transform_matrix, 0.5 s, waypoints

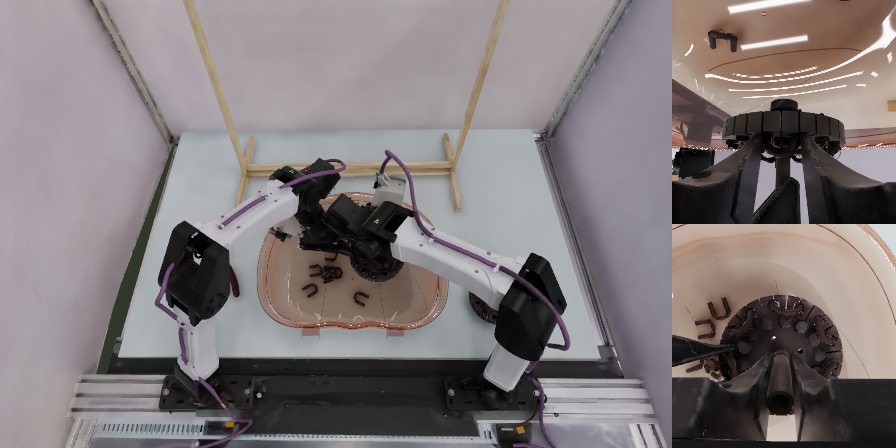R 289 -69 176, 65 -20 -73, -29 -96 1, 15. L 293 -5 137, -7 -36 -93, 98 -20 0, 30. Camera -160 -7 976, 52 3 -85, 1 -100 -4
right matrix: 0.701 -0.287 0.653 0.289 -0.204 -0.958 -0.202 -0.069 0.684 0.009 -0.730 0.176; gripper: 0.015
left matrix: 0.190 0.979 -0.072 0.293 0.911 -0.203 -0.359 -0.005 -0.366 0.002 -0.931 0.137; gripper: 0.030

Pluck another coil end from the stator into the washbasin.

right matrix: 0.711 -0.287 0.642 0.286 -0.194 -0.958 -0.214 -0.073 0.676 0.028 -0.736 0.162; gripper: 0.000
left matrix: 0.191 0.978 -0.079 0.290 0.901 -0.207 -0.382 -0.007 -0.390 0.002 -0.921 0.171; gripper: 0.000
